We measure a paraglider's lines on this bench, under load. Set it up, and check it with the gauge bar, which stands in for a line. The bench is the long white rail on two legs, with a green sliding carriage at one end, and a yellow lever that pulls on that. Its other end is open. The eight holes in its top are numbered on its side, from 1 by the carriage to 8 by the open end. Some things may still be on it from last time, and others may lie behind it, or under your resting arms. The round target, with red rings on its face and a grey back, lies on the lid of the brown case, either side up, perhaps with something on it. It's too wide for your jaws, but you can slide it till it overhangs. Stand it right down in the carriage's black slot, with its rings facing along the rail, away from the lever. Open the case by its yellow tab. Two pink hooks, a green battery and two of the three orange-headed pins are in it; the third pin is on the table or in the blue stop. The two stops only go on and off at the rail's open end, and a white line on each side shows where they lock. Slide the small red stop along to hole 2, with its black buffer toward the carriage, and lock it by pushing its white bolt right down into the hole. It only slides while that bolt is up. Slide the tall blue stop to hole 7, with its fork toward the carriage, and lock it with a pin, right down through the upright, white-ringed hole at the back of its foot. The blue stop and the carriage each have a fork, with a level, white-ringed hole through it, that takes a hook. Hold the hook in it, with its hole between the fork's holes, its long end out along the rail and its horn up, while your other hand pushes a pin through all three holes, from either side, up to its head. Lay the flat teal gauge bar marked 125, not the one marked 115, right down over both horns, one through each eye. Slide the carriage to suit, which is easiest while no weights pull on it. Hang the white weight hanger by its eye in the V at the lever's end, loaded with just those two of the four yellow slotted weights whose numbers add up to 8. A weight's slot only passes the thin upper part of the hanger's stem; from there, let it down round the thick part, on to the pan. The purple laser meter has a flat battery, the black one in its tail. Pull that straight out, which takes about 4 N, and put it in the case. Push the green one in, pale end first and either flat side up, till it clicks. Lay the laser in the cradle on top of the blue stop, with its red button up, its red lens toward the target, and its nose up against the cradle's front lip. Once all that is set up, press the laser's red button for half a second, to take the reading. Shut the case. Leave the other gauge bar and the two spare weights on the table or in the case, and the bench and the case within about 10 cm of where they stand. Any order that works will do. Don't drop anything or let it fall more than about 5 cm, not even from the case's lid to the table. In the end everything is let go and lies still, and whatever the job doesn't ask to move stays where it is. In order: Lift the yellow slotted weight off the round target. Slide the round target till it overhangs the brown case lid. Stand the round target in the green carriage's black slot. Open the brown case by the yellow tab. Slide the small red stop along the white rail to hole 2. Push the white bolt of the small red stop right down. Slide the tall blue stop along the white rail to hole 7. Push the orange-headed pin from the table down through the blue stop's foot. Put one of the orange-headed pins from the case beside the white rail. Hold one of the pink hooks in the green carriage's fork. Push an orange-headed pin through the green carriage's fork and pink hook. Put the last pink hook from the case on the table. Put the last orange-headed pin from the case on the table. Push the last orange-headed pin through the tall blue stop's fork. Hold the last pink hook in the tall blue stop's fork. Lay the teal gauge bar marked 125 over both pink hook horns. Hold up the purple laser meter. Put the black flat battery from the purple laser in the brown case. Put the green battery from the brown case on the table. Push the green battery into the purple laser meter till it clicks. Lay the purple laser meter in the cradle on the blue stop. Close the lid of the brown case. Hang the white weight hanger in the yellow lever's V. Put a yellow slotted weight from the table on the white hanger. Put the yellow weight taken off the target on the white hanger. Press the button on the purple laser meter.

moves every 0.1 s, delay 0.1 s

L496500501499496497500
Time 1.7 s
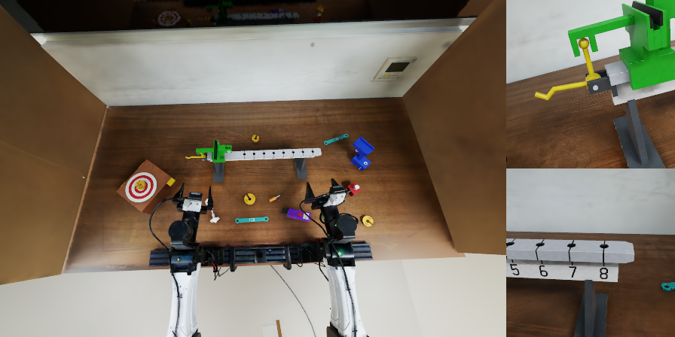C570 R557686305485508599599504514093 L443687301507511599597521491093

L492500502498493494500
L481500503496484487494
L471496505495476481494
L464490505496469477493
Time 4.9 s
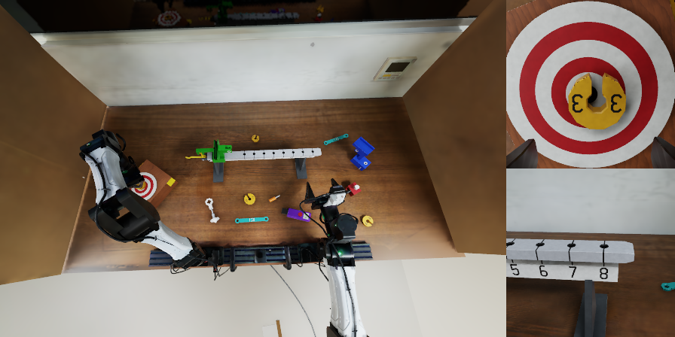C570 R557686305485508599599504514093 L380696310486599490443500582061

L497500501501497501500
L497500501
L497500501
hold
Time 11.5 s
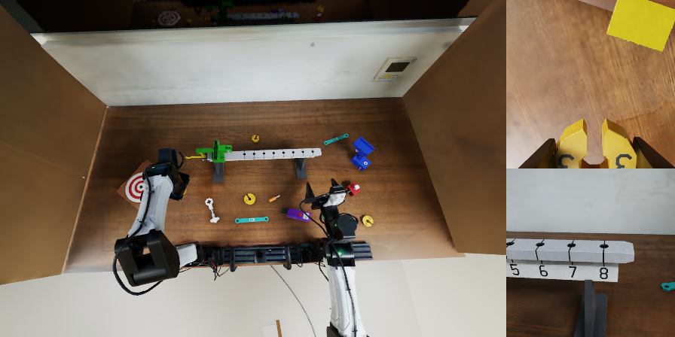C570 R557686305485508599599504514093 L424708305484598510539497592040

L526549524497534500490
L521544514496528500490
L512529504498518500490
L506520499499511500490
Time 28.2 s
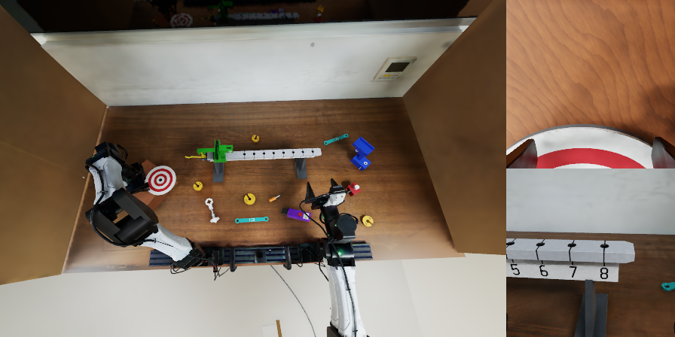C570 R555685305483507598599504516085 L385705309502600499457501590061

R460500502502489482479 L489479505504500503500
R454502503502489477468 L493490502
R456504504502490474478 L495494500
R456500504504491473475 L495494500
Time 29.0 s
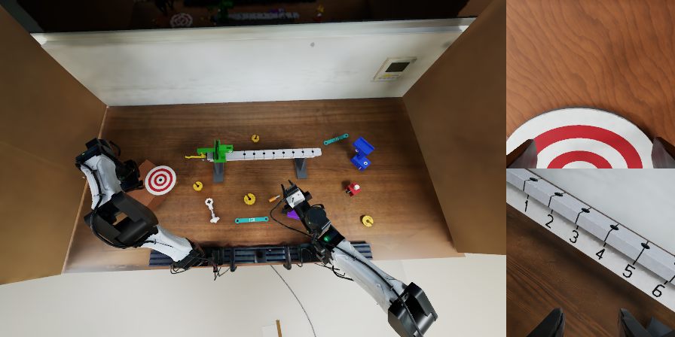C570 R523691304455520587579463549029 L382700310499600503456497590061

R425474511517480473500
R420478512520479475500
R417482512522477477500
R415486511524476481500
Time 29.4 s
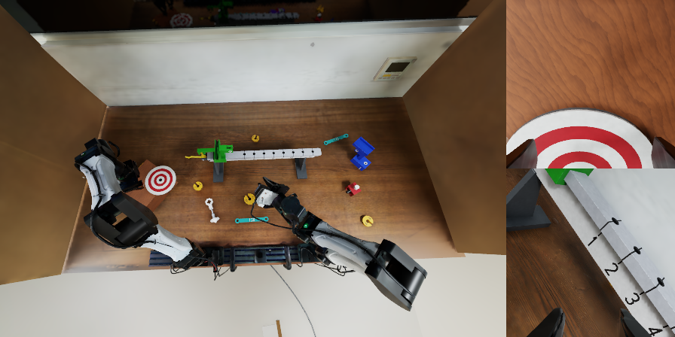C570 R500692307444528578551437559029 L381699310499600503457497590061

R413491510525475483500
R413497509526474486500
R413501508528474488500
R414506508529473492500
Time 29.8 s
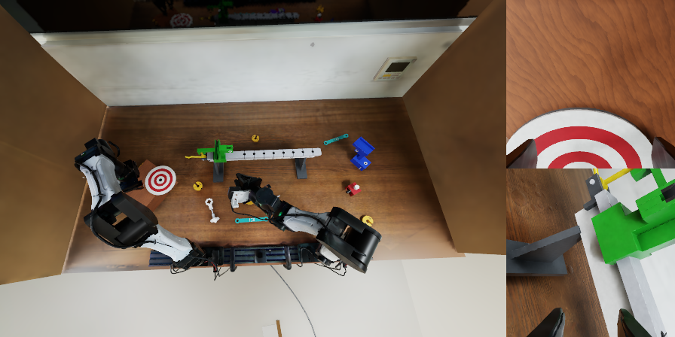C570 R476695312431525568523418553029 L381699310499600503457497590061

R415510507530473494500
R416513507531473496500
R417515507531472497500
R416514506531472498500
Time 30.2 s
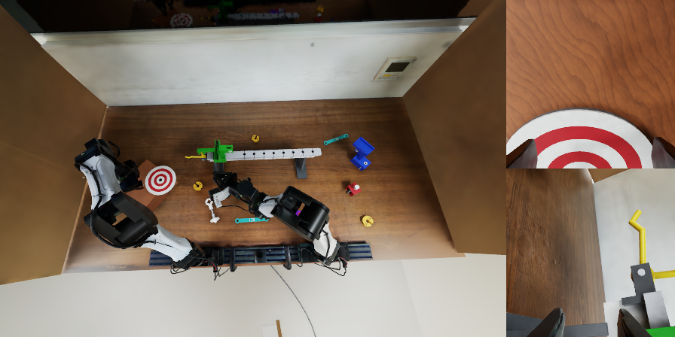C570 R452704318417514554506406533029 L381699310499600503457497590061

R417513505531472499500
R427505503526477501500
R437500501521481501500
R452492499514488502500
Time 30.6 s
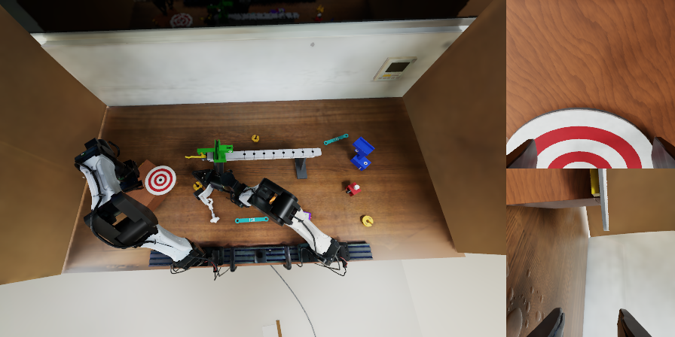C570 R426714323406507534496400508029 L381699310499600503457497590061

R463487498510492503500
R475486495506495504500
R483488495505496503500
R487491496503497503500
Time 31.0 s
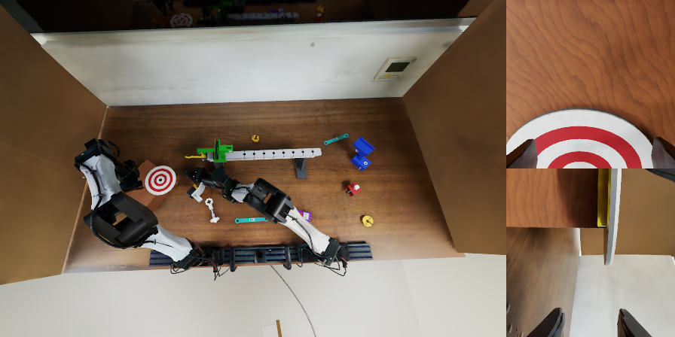C570 R420713323405504530496400502029 L381699310499600503457497590061

R488492496503497503500
R488492496503497503500
R489491497503497503500
R491492497502498502500
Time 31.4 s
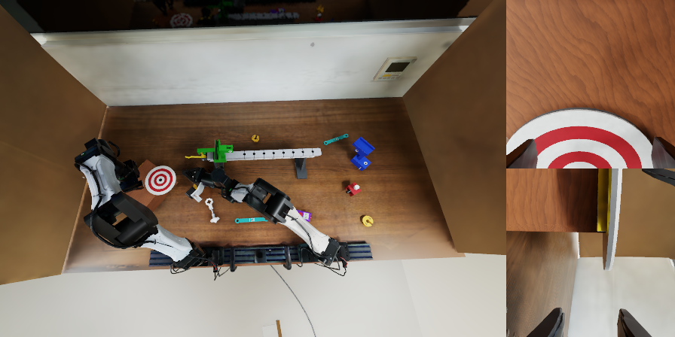C570 R418713323404503528497400501029 L381699310499600503457497590061

R494494497
R497498499
hold
hold
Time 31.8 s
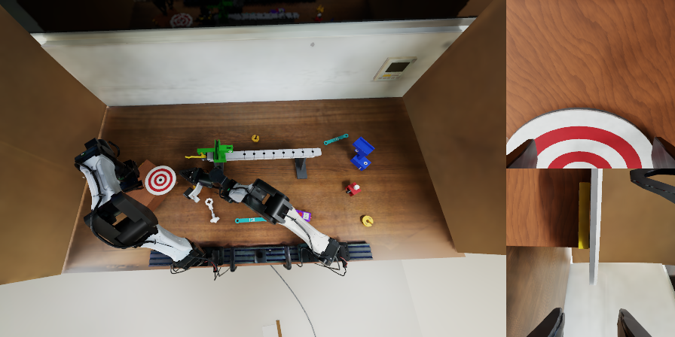C570 R417711322404501527498400499029 L381699310499600503457497590061

hold
hold
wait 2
R492498500
R485497499499500501500
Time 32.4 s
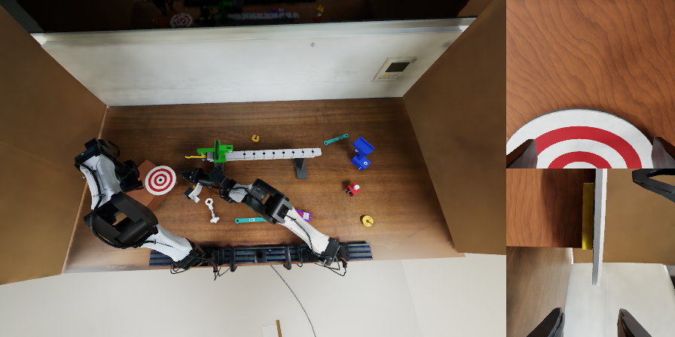C570 R416711322404502527498400500029 L381699310499600503457497590061

R482496498
R485498497
R489500500
R491500503
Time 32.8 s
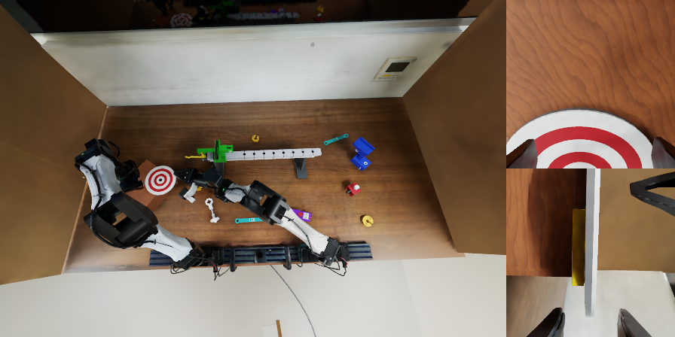C570 R411710321403501525499400499029 L381700310499600503457497590061

R492500504
R491499503
R491499503
R491499503
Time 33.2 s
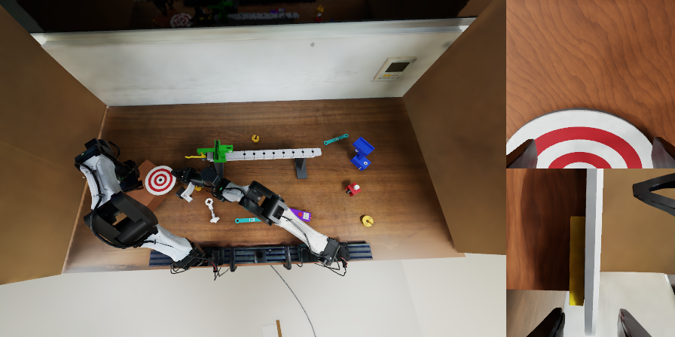C570 R408711322403501525498400499029 L381700310499600503457497590061

R494500502
R497500502
hold
hold
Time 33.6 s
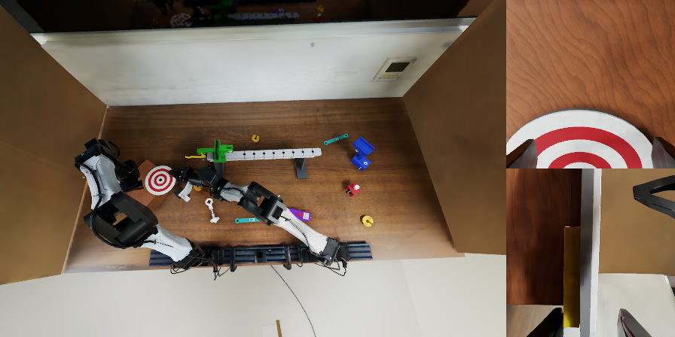C570 R406710323403501525499400499029 L381700310499600503457497590061

hold
R500501501498502500471
R500500501498501500471
R500500500498501500492
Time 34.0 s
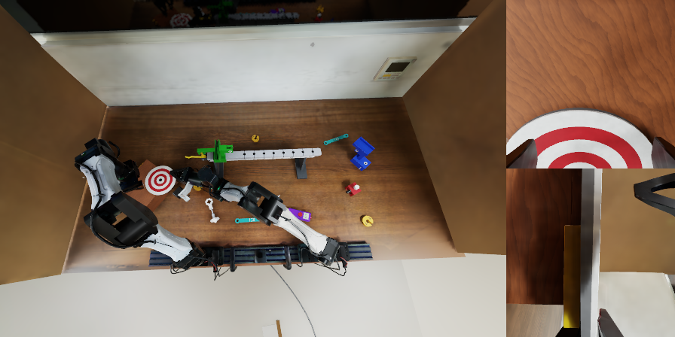C570 R406710323403501526499400500005 L381700310499600503457497590061

hold
hold
hold
hold
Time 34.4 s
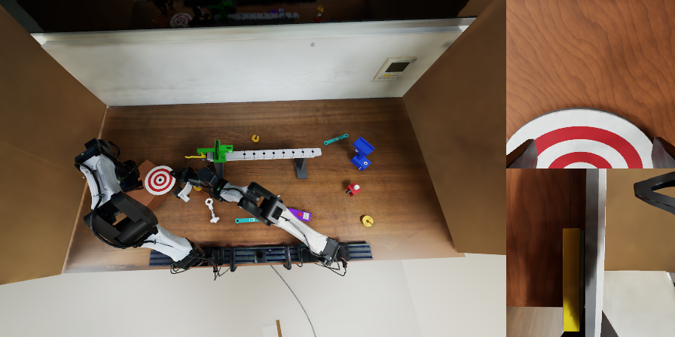C570 R406711323404501527499400501005 L381700310499600503457497590061

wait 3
R503495500
R505491500
R516474500497505500496
R527457500495510501496
R537438504491518503496
R541420507490524507496
R543405509490528510496
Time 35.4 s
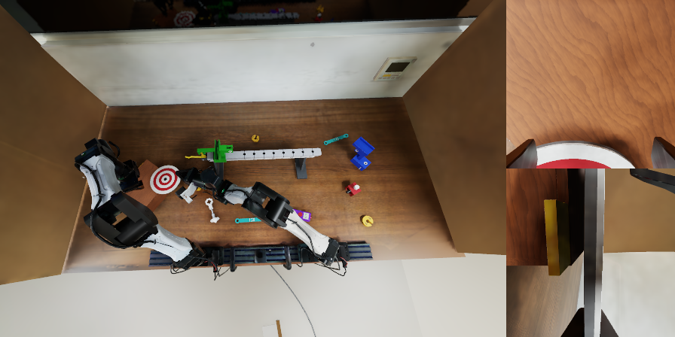C570 R416705322409511540494401512005 L381700310499600503457497590061

R545399511490530512496
R548407512487532514496
R550417512484534516496
R549431510482534519496
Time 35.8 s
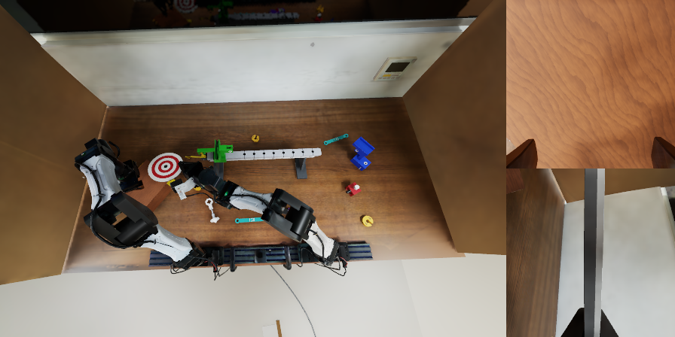C570 R426682324421512561503403523005 L381700310499600503457497590061

R547439509481533522496
R544448507480532525496
R542452507480532528496
R537449506481531532496
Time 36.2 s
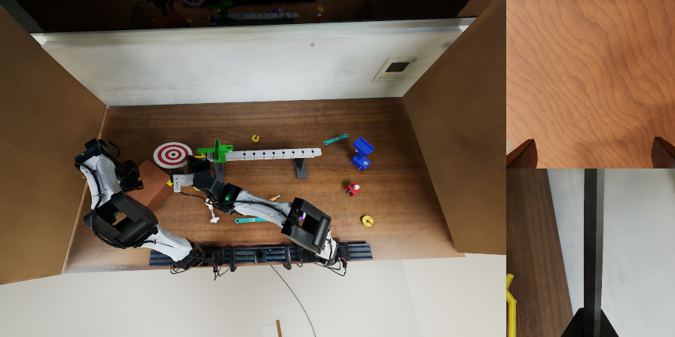C570 R438672324443520580523411539005 L381700310499600503457497590061

R534444505483531535496
R531443504484530538496
R529445502485530540496
R527450501486530542496
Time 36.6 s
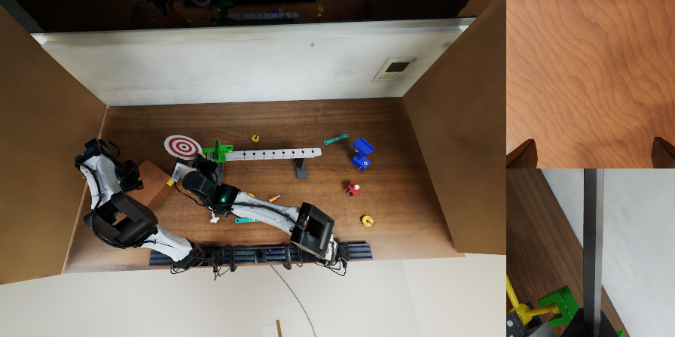C570 R447668325468532589554429545005 L381700310499600503457497590061

R525453501486530543496
R523457501487529543496
R520464502487529543496
R517475503486529541496
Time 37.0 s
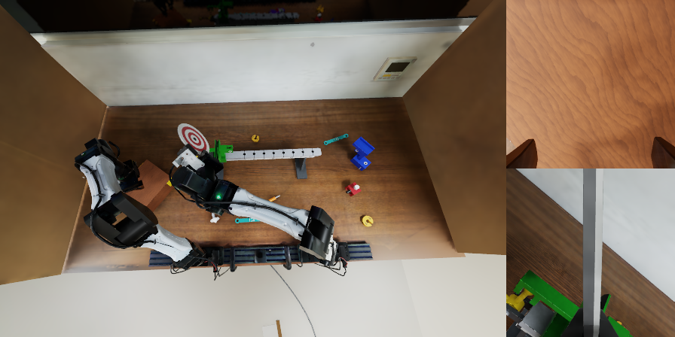C570 R456658324485540590583456534005 L381700310499600503457497590061

R515486504485529540496
R512498505486528538496
R510505506488526537496
R504509506493518528496
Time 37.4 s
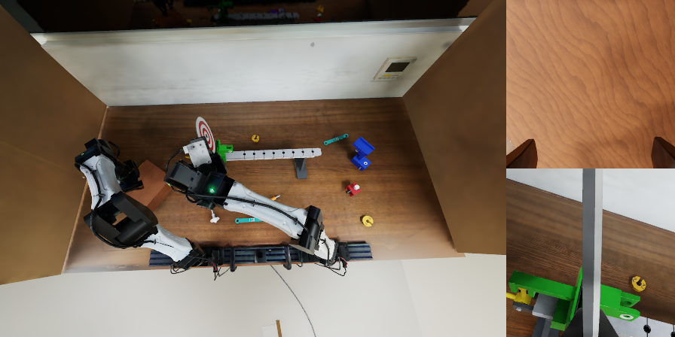C570 R460658322495552585598485514005 L381700310499600503457497590061

R502511508497512519496
R502507507499507511496
R504507506499504504496
R504503506500502502496
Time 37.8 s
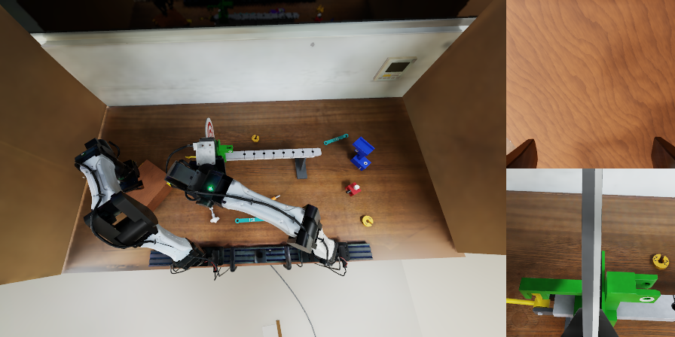C570 R460660322495554584600501506005 L381700310499600503457497590061

R504501506
R505501506
R505499506
R505497505
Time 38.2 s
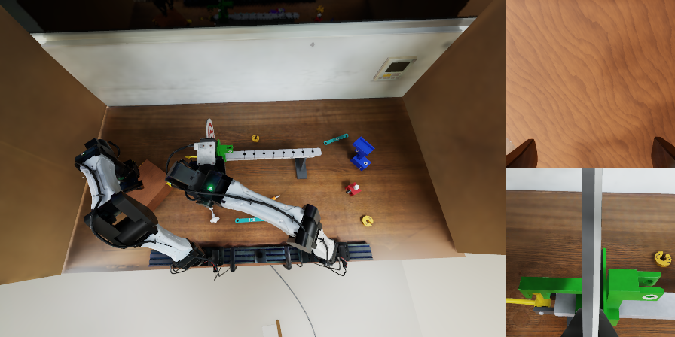C570 R460662323495554584600501505005 L381700310499600503457497590061

R503496503
R502496501
R502496500
R502495500
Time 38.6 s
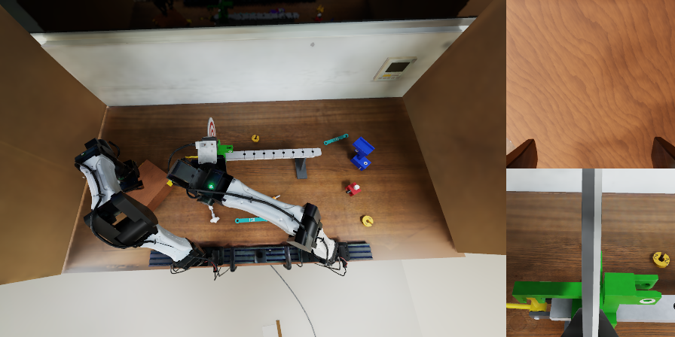C570 R460662324496554584600501504005 L381700310499600503457497590061

R502494500
R502494500
R501494499
R501494499
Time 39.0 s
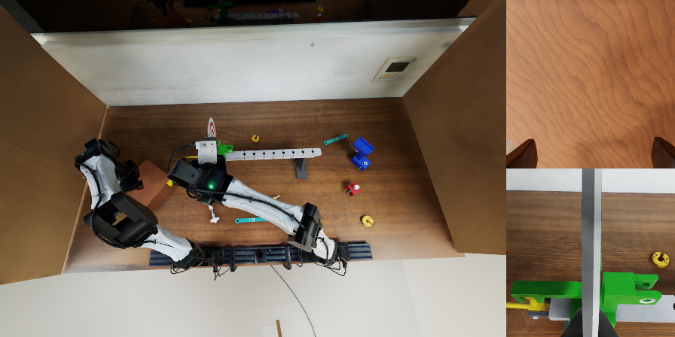C570 R460662324496554584600501504005 L381700310499600503457497590061

R501495500
R500497500
R500498500
hold
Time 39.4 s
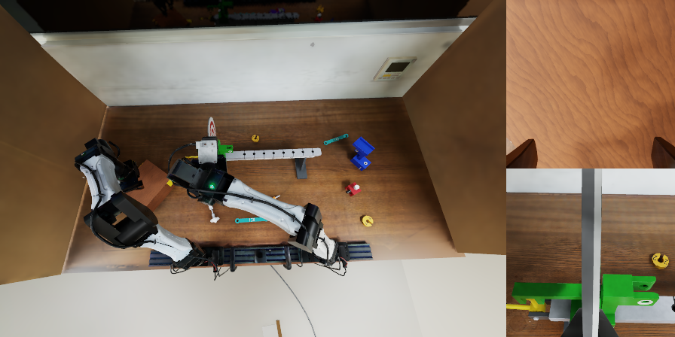C570 R460661324495554584600501504005 L381700310499600503457497590061

hold
R500502500
R499504500
R499508499
R500511498
R499514498
R499513498
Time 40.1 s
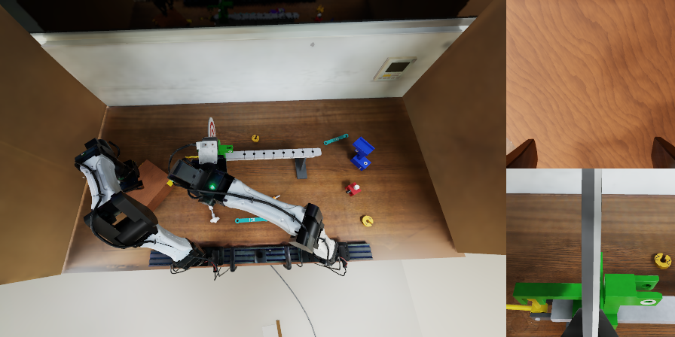C570 R460662324495553584600502504005 L381700310499600503457497590061

R500510498
R500510498
R500510499
R500509499
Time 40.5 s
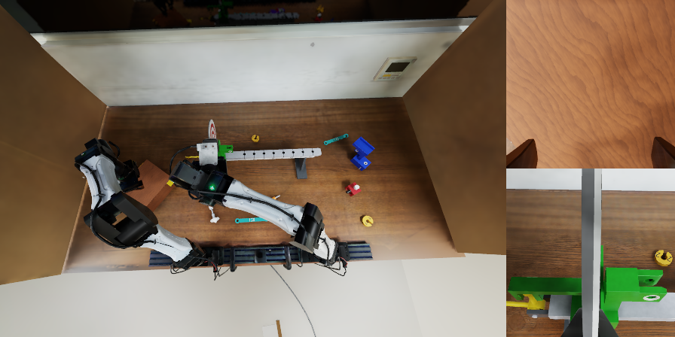C570 R460665324495554584600502504005 L381700310499600503457497590061

R501511499
R501511499
R501510499
R501512498
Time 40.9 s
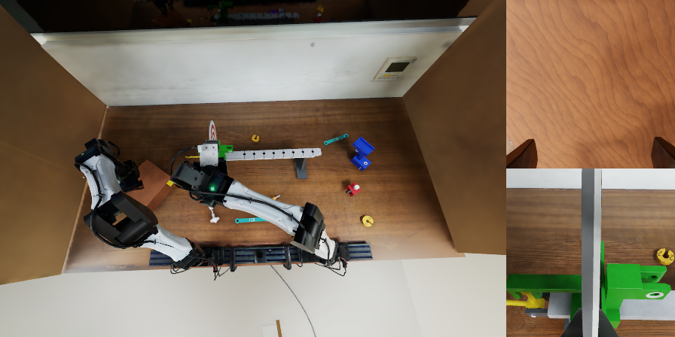C570 R460667324495553585600502504005 L381700310499600503457497590061

R500513498
R500513498
R499513499
R499514499
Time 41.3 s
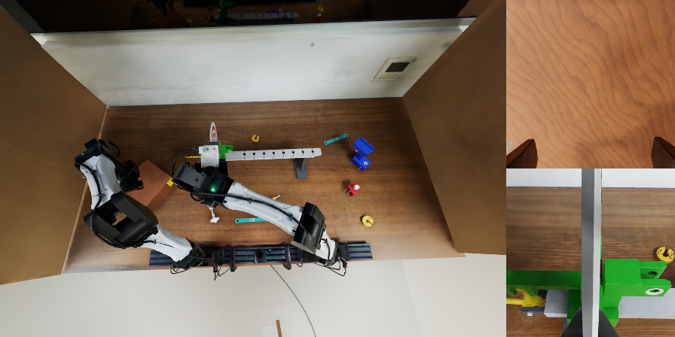C570 R460669324496553585600502504005 L381700310499600503457497590061

R499513499
R500514498
R500514498
R500513498
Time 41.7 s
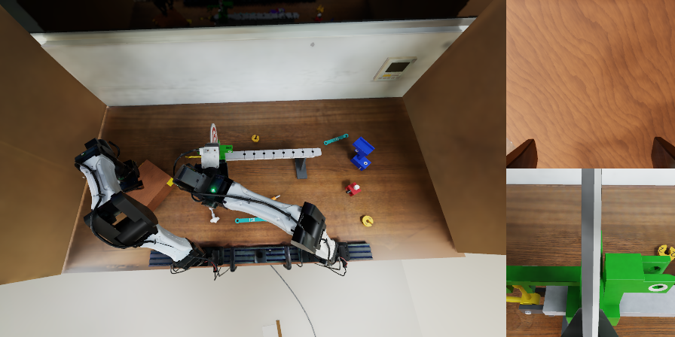C570 R460672324496553585600502504005 L381700310499600503457497590061

R500511498
R500510498
R500510498
R500510498
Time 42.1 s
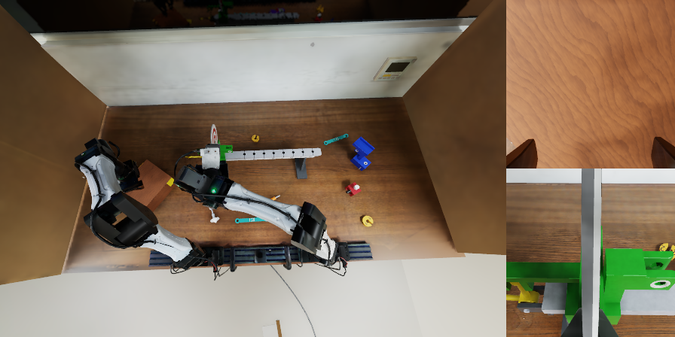C570 R460673324495553585600502504005 L381700310499600503457497590061

R500510498
R500509498
R500509499
R500509499
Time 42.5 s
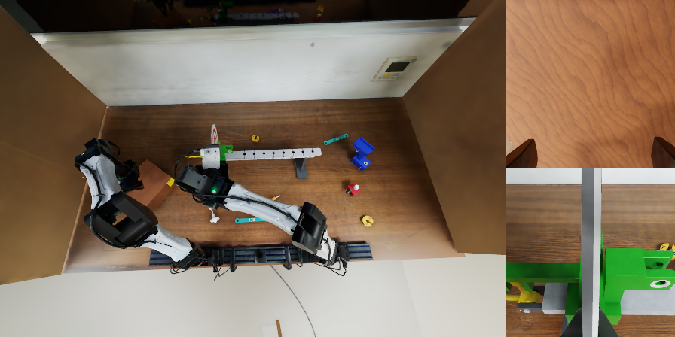C570 R460673324495552585600503504005 L381700310499600503457497590061

R500509499
R500509499
R499508499
R499508499
R499508499
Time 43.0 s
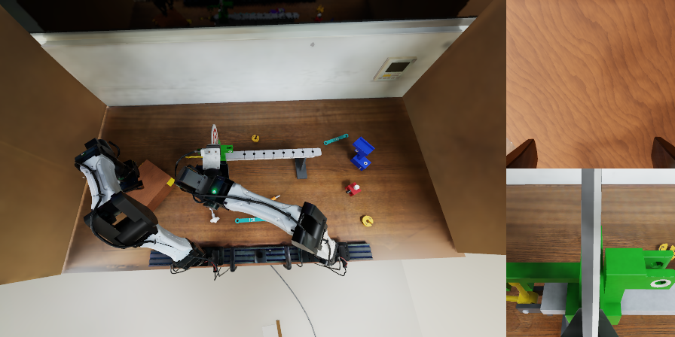C570 R461673324496552585600503503005 L381700310499600503457497590061

R499508499
R499507499
R498507499
R498507499
R498510499498500499496
R498512499497500498496
R497514498497500498496
R496516498497499497496
R495516498497499497496
R496515499497499497496
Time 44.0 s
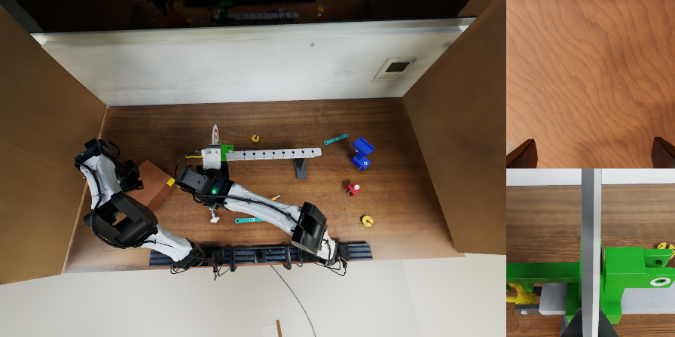C570 R461673324496552585600503502005 L381700310499600503457497590061

R495515499497499497496
R495515499497498497496
R495515499497498498496
R495515499497498498496
R496516498496498497496
R496516498496498497496
R495518498496498497496
R494520498496497497496
R494523498495497496496
R495526497494496495496
R495526497494496495496
R495526497494496495496
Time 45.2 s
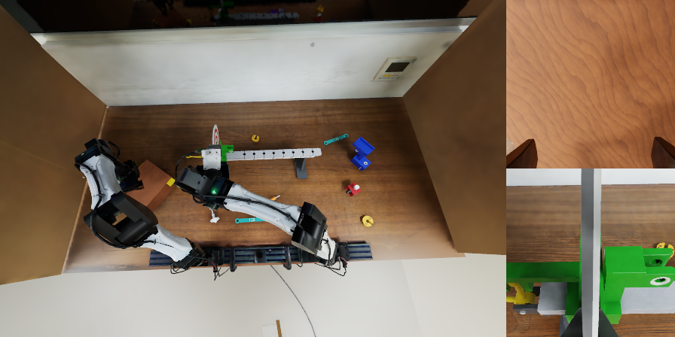C570 R461673324497551586600503502005 L381700310499600503457497590061

R494525496494496495496
R494526496494496495496
R494525496494496496496
R494525497494496496496
R494525497494496495496
R494525496493496495496
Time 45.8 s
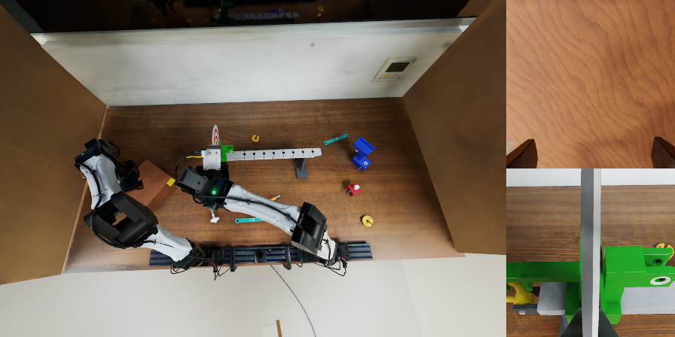C570 R461673324497551586600503502005 L381700310499600503457497590061

R494525496493496496496
R496513498496498498496
R498502500499499500496
R498503499
R498504499
R499504499
R499504499
R499504499
R499504499
R499504499
R499504499
R499504499499499499532
R499504499499499499532
R499499501500500500520
R499490503503501502500
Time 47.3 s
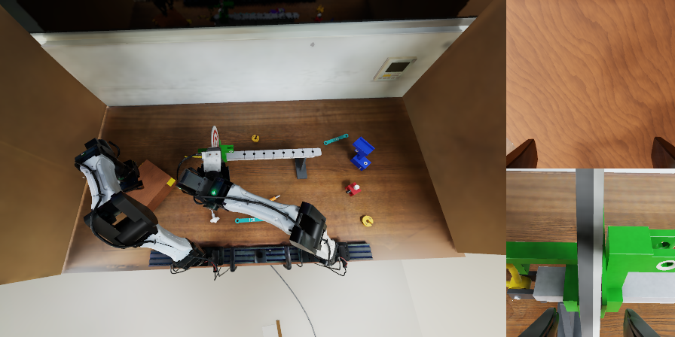C570 R461677322497555583600500504035 L381700310499600503457497590061

R499488503503502502500
R499488503503502502500
R499488504503502502500
R500490503503501502500
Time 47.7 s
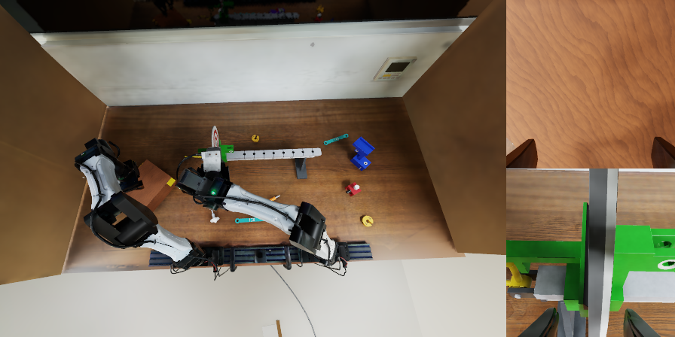C570 R461676323496554584600501504035 L381700310499600503457497590061

R500494502
R500496501
R500497501
R500498500
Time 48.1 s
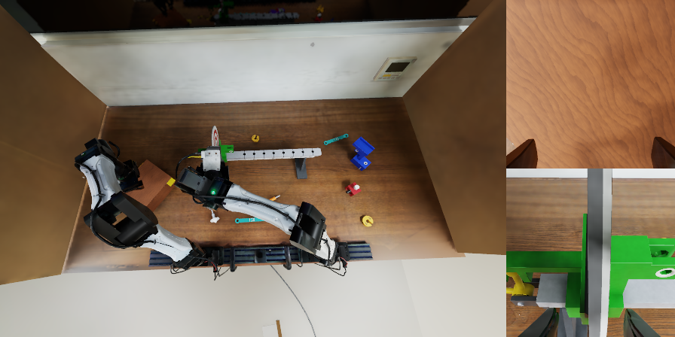C570 R461675323497553585600501503035 L381700310499600503457497590061

R500498500
hold
hold
hold
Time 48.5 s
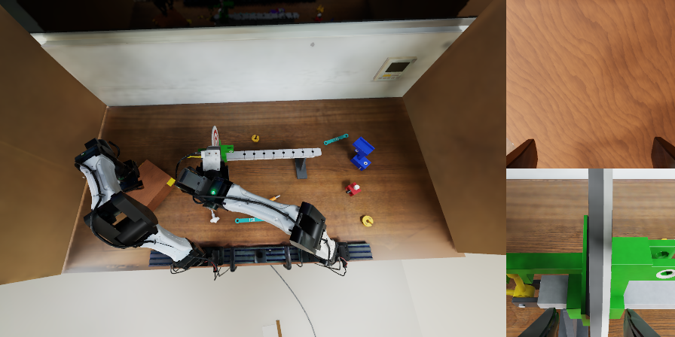C570 R461675323497553585600502503035 L381700310499600503457497590061

R501495493 L506500500500504503500
R501491487 L511500500500508506500
R515486476495502502500 L523500497500516513500
R525479465491502506500 L532494495500524521500
R542477467485504513519 L536488492501529526500
R557481474479506518519 L534488490500529528500
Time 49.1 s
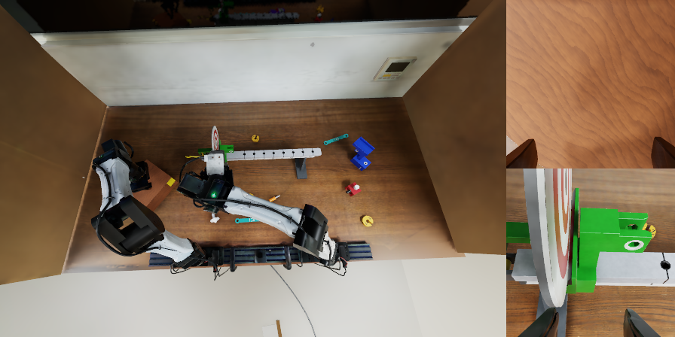C570 R467674317501559581600496501040 L390702311488599506473491596061

R567495479473507517520 L531492487498529528495
R570507482469508515512 L530494487497528528495
R568515480468507514506 L529494486498528529500
R565518477468506514500 L529493487499528530500
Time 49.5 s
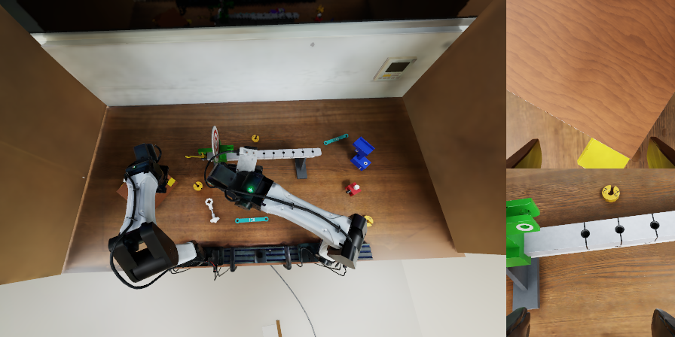C570 R494669312498578563599511489065 L405701309465592519513485598056

R565519477469506514500 L528493487499528530500
R564520478471506514500 L527494488499527530500
R562523481473506513500 L517501493499524529500
R561524482474505513500 L509507497499521527500
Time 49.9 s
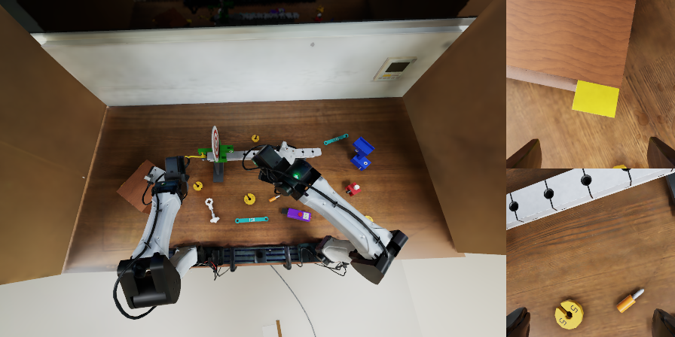C570 R520673309495591540593518469065 L417701308451579537548488587056

R559526484476505513500 L495510497497513520500
R556526485478505513500 L488510495496506514500
R554526487480505513500 L488504496497502509500
R553526490482505513500 L491503494497500506500
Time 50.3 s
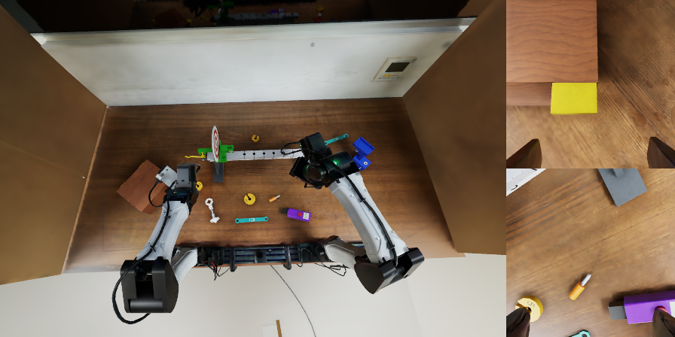C570 R544681308491598520584518450065 L417704310446572544559495581056

R553527493484506512500 L493503493497499505500
R552531495483506512500 L494503493498499504500
R553534496483507512500 L494503494498499504500
R554534498485508512500 L494503494498499503500
